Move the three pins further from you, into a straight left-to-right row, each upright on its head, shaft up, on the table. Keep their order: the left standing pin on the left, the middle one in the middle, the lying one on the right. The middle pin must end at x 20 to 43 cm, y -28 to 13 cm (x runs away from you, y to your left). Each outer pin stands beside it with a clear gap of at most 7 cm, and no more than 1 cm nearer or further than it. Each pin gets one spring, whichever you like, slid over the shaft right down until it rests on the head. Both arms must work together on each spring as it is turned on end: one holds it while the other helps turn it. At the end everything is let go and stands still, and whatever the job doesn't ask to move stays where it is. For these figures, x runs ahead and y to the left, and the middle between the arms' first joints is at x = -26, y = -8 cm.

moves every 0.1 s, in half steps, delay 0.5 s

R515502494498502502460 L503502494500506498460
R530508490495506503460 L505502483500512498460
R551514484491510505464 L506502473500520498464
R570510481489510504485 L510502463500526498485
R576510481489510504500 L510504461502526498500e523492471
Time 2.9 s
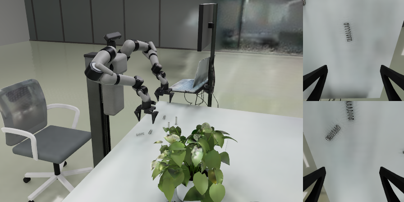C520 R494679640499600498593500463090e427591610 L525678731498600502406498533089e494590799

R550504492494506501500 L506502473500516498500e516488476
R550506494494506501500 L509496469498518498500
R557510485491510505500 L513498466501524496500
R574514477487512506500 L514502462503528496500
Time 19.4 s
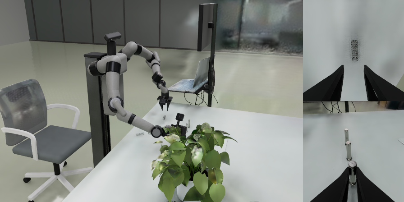C520 R554694650549527583586500450011e450644628 L525692722499600501402499520033e501607792

L503510505
L503508505e503492496
Le503490496
L503498496
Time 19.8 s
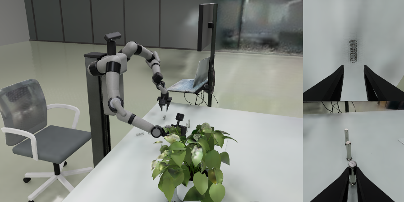C520 R554694650549527583586500450011e450644628 L526694723499600501402499519033e501607792

L505496495
L505496497
L502498498
L502498498
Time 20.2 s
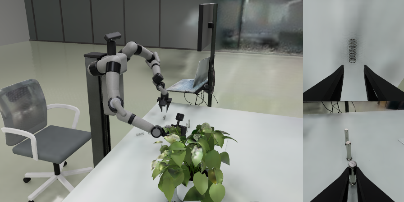C520 R554694650549527583586500450011e450644628 L525696724499600502401498517033e501607792

hold
hold
hold
hold
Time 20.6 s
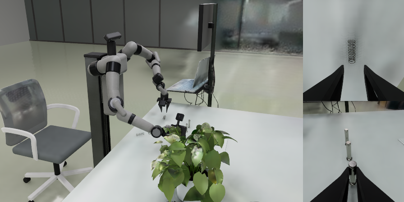C520 R554694650549527583586500450011e450644628 L525695724499600501402499518033e502607792

R502502498
R502506498
R502512498
R504514501
R504512501
R502506502
R502500502500500500524
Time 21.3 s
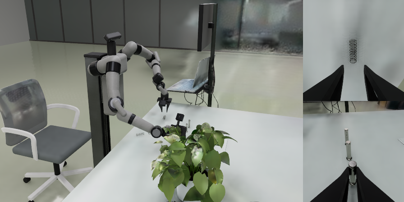C520 R554695650549527583586500449011e451644628 L526695724500600501402499518033e502607792

R502498500500500500524
R499492496500500500520
R497488491
R489470480
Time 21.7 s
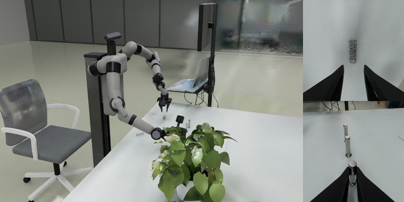C520 R554698650549527583586500450011e452645630 L526695724500600501402499518033e502607792

R481458469502500500500
R474444472509504493500
R470440485518504491500
R467440503526506486500
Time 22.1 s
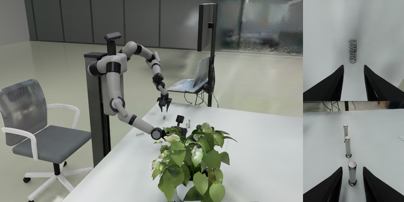C520 R554696650549527583586499450034e451644629 L526695724500600501402499518033e502607792

R466438509531508483500
R461440518533510481500
R459444518533510481500
R450454523533508481500
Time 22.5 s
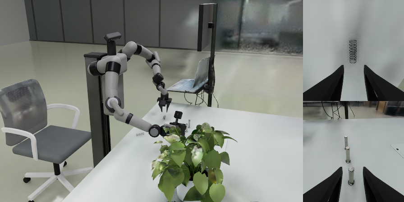C520 R551684646551518584586497449034e444643624 L526695724500600501402499518033e502607792

R443462528533508481500
R443466530533508481500
R445468528531508483500
R463476518522506489500
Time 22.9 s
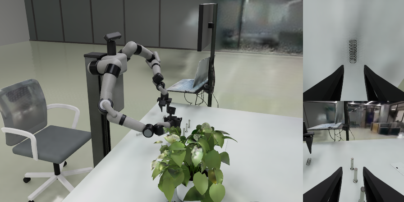C520 R543671650555491583583498444034e433646623 L526695724500600501402499518033e502607792

R476486510513504494500
R492494501507504497500
R498492500
R501496496
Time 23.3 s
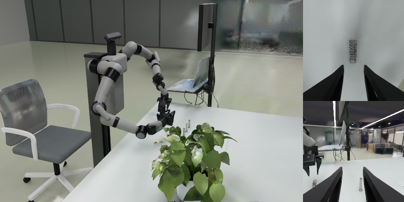C520 R532662656555464575580499440034e424651625 L526695724500600501402499518033e502607792

R500498498
hold
hold
L502508500
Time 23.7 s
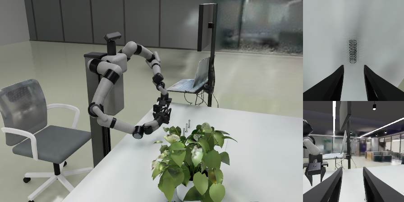C520 R529661657555459572579499439034e420652627 L526695724500600501402499518033e502607792

L502516500
L502536502
L498552502
L498554502
L496544499
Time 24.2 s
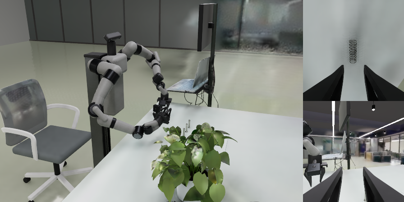C520 R529660657556458572579500439034e420653627 L526695724500600501402499518033e502607791

L496528499
L496516499
L498506500500500500477
L500502500500500500477
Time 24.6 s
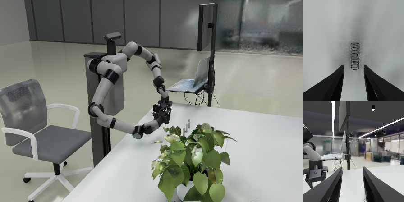C520 R529660657556458572579500438034e420652627 L527703724500600501402499517033e502611790

L500500502500500500487
hold
L500484498500502502495
L501468494498502502495
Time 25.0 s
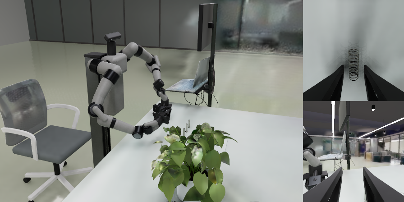C520 R529660657556458572579500438034e420652627 L526707724499600501402499518024e502614790

L507446483496506501505
L508438475493510503500
L513438472491512503500
L513442470491512505500
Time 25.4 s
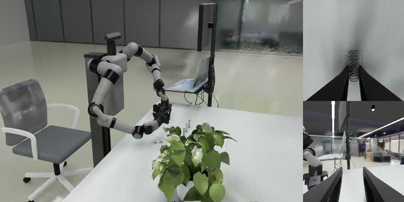C520 R529660657556458572579500438034e420652627 L526706724499600501402499518016e502612790

L513440466491514505500
L515438458491514503500
L511456471494510501500
L510464463493512503500
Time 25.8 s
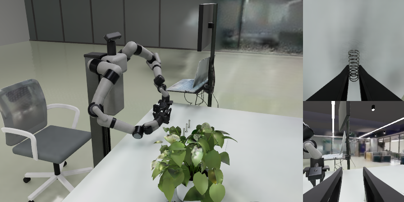C520 R529660657556458572579500438034e420652627 L528695718497600496403498524016e503607790

R502500502 L507462453491514507500
L516452438489516504500
L514468462493510503500
R501500506 L508476459493510505500
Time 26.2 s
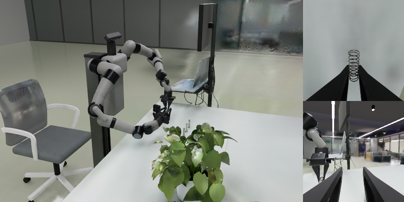C520 R529660657556458572579500438034e420652627 L531685712495599491405498532016e504602789

R500500510 L512472449491512507500
R500498512 L516462434489516504500
R498500510 L511472453493510503500
R500502514 L509476455493510503500
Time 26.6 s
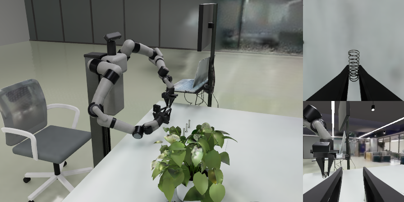C520 R530660657556458571579500438034e420652627 L533677702491599486409498542016e507600785

R499502520 L510474449491514505500
R499502522 L513466441491514505500
R499502518 L509474453493510503500
R500500514 L504480464496508501500
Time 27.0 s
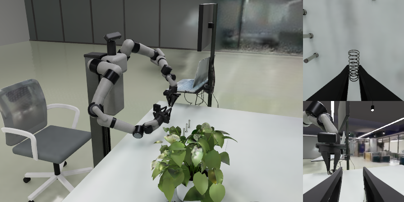C520 R530659657556458571578500438034e419653627 L535672692486597481413497549016e510601780

R500500514 L498484471496508501500
R500500512 L498484473496506501500
R500500512 L499486478
R500500510 L499490484500504502500
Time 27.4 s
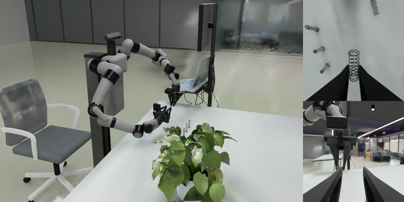C520 R530660660556458571578500438034e419653628 L537667682482596477417498556016e512602775

R498498510 L500490486
R499500506 L502492490498502500500
R499500506 L501492492
R499502506 L499494492
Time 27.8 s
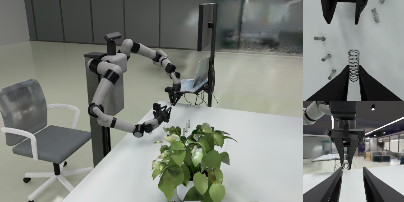C520 R530660662557458571578500438034e419653628 L537664676480595475419498559016e514603771

R499502508 L495494491
R499500506 L497494491500502500500
L500496498
L500498500
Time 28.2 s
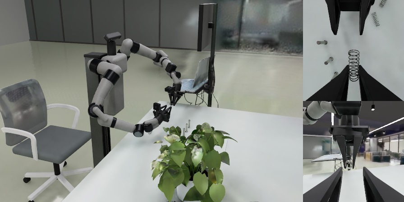C520 R530660663556458571578500438034e419654628 L537663674479594475420498560016e514603769

hold
hold
R503498507
R506496511
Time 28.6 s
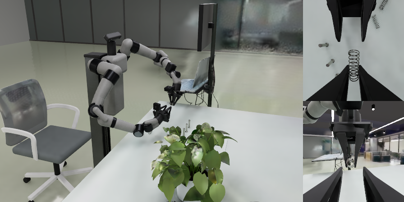C520 R530660663556458571578500438034e419654629 L536662673479594474421499561016e514603769

R513490522
R518488529
R518484529
R521484523
R514488512
R509494507
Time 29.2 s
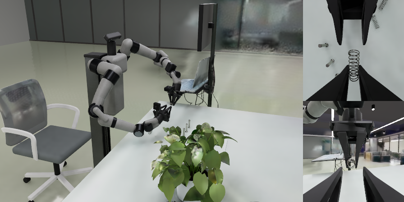C520 R531660666557458571578500437034e420654629 L536662673478594474421499561016e514603769

R504498501500498502477
R502502500500498502477
R502502498500500502488
R500502500497498504495 L502502498498500502500
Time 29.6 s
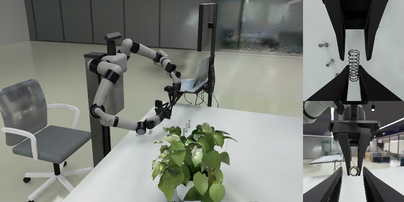C520 R533657671556457571578500437034e421655630 L536662673479594474421499561016e514603769

R502502500488498510495 L502504498489500508500
R506502501481498515495 L503506496479498515500
R506508503472498522505 L503510496472498522500
R504510503468498525500 L501514496470500526500
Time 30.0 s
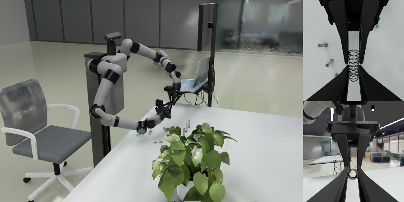C520 R534657671557457570578500437016e422655630 L536662673478594475421498561016e514603769

R504512503463496527500 L499514494467500527500
R504512503463496527500 L499516494465500527500
R504512503463496527500 L497516495465500527500
R502512502465498527500 L495514493467500527500
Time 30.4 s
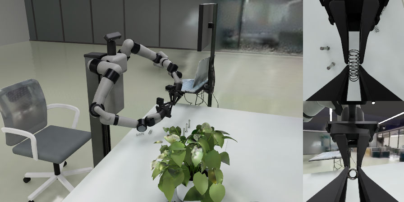C520 R535657670560470574577501437016e421649625 L537662672471589464421499561016e513608772

R504510503465498527500 L497510493467500527500
R504510503465498527500 L497510491467500527500
R504510501465498527500 L496508489465500527500
R504508501465498527500 L496508489465500527500
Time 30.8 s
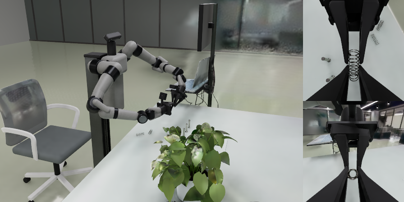C520 R537658671563499578578500437017e422637616 L538664671456571445421499562016e511617775

R504508501465498527500 L496504487465500527500
R504506499466498525500 L498504488465500527500
R506504499468498525500 L500502490465500527500
R508504501468498525500 L500502490465500527500
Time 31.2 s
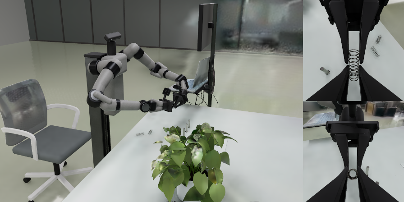C520 R538660671561528574578500437017e425626611 L538666671445549432422498562016e508628775

R506504501472498522500 L499500492470498522500
R504502501479498517500 L499500492477498517500
R502500502489498508500 L499500494486500510525e500504484
R500500502495500505500 L499498494493500505525e507492493
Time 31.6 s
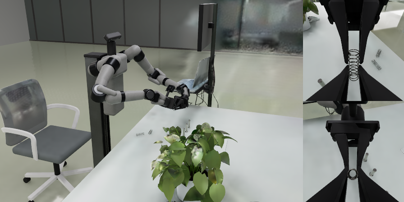C520 R539662671552555565578499437017e432619610 L538667669438521424422498563016e505638770

L502496502498500500516
L508496511
R507506483507500495500 L518502527502500498500
R511512469513500492500 L524506538507500495500
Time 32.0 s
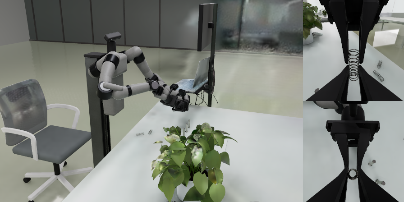C520 R540663671545570556578499438016e439617611 L539668668438502422422498562023e503644766

R513530445520500487500e467510493 L519508531516496488500
R515540429523502485500e466520497 L505512517525494484500e514454539
R511534441518502489500 L497512506520498487500e514458528
R510532447518502489500 L495512505523498485500
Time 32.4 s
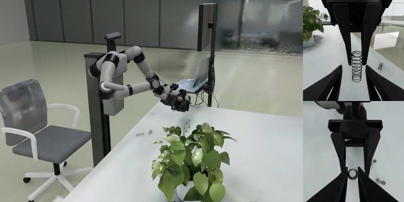C520 R540663672545569557579499439016e438617611 L539667669437501422422498563039e504642766

R514530448525500484500 L495514503525494482500
R515530446520502487500 L491512505523496485500
R509536457520500489500 L495512505522496487500
R513522466521498485500 L493516505525496486500
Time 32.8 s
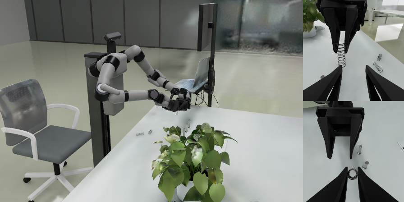C520 R544668661552555565578500438016e434621611 L542669673439516422421497561039e506636771

R514526460518502489500 L491514503520498487500
R505520479509500495500 L498508502511498492500
R503516492507498495500 L495512503516496490500
R505516491505498495500 L491516505520496489500
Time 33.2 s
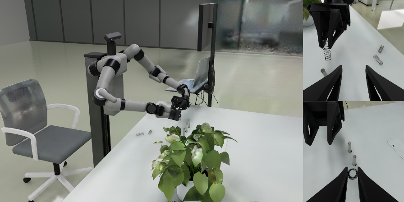C520 R547672652557539573579500439016e432628613 L541671673445535424418497557039e507630775

R504522484505502497500 L491510503518498489500
R501522492 L497508504514498490500
R501514496 L493512505518496489500
R501508494 L491514503522496487500
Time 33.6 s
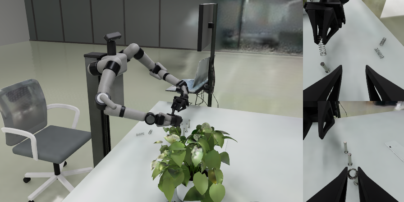C520 R549676647559529576579500439016e434634616 L541673673451548427416497555039e508625776

R501508496 L491512503523496485500
R498508498 L498506502514498490500
R498504498 L493508503513498492500
L493514505518496489500
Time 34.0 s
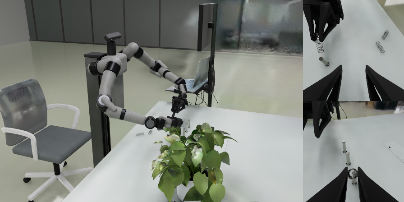C520 R549680645560527576578500438016e435637617 L540674673456560433415497553039e509621777

L490510500516498490500
L494502499507500495500
L498502500505500497500
L494508501
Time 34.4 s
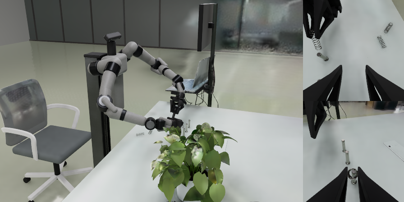C520 R549681645560527576578500438016e435638618 L539676673463571440414498550039e510617777

L492506499
L494502497
L494504499
L496502499
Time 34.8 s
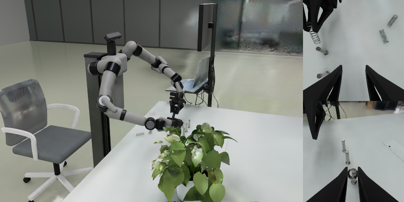C520 R549681644560526576578500438016e435638618 L539677673468577445413499549039e511615776

hold
hold
hold
R502504500
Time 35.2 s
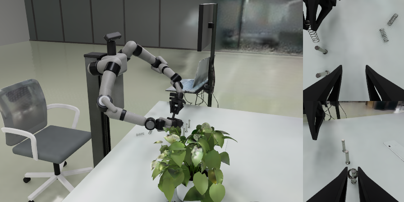C520 R549681644560527576579500438016e435638618 L538677673467577445413498549039e511614776

R504506503
R505508505
R507508505
R507508505
R505504505
R505502507
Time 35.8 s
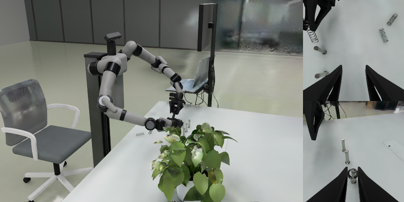C520 R550682644560527576578500438016e436639618 L538677673467577445413498549039e511614776

R505504507
R505502505
R503498505
R502498502
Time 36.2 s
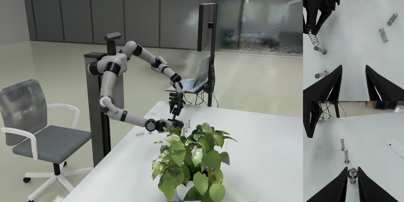C520 R551684645560527576578500438017e437640619 L538677673467577445413498549039e511614776

hold
hold
hold
R502498502 L499498504496498501500
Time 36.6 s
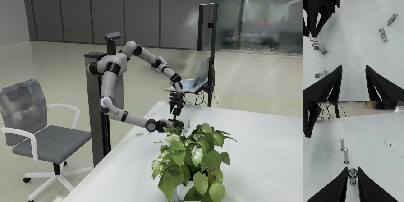C520 R551684646560526576578500438017e437641620 L538677673467577445413498549039e511614776

R504498503 L499496506490496502500
R505498505 L500492516477492506500
R505500505 L502494527470488511500
R505502505 L503494535466486513500
R506504503 L501494533464486513500
R506506503497500504500 L499492532464486513500
R504508503493500505500 L499490532464486513500
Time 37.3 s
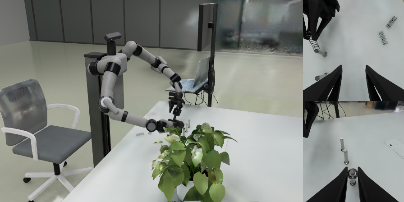C520 R552684646560526576578500438017e438641620 L537675673467572439412501548039e509616779

R506506503484500514500 L499490532464486513500
R506506503475502520500 L501492533464486513500
R505504505468500525500 L501492533464486513500
R504506501466502525500 L501492533464486511500
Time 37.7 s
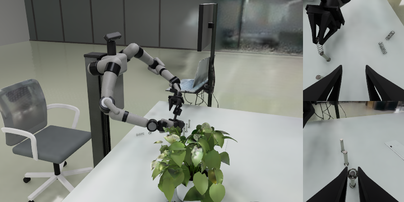C520 R552684647559527576579500438017e439640620 L537673678468551420408505540039e503620788

R504506503466502525500 L503492535466486511500
R506506501466502525500 L503492533464486513500
R506504503475500520500 L503492533464486513500
R508498503482500511500 L499492532464486513500
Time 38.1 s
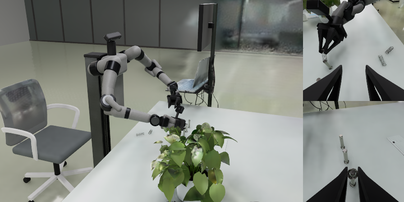C520 R554685650555544571579500439017e441635618 L535668682472524407405507531039e498625793

R508494501491500505500 L496490528464488511500
L498490524468490509500
L501494520477492506500
L500494516481494505500
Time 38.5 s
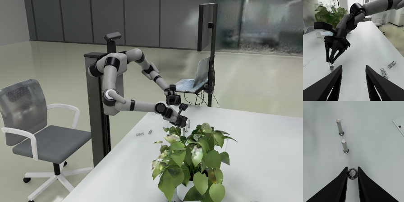C520 R554688650545567559579501438017e445628617 L536666688481498402402506519039e493631795

L501494516483494503500
L502496514483494503500
L502496514485494504500
L502496512488496502500
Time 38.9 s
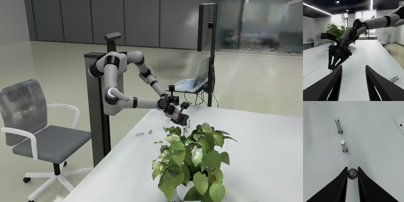C520 R555686650544570556579500439017e448626617 L535663692488476404401503512039e488638795

L500496512490496502500
L502496512490494502500
L500500510492496501500
L501500506
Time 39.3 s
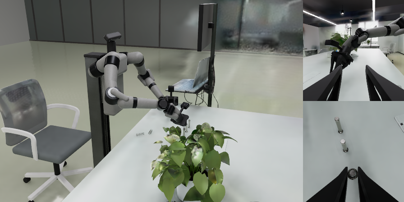C520 R555687650544570556579500438017e448626617 L535662694493465407400500508039e486642794

L503498505
L505500507
L503500507
L501500504
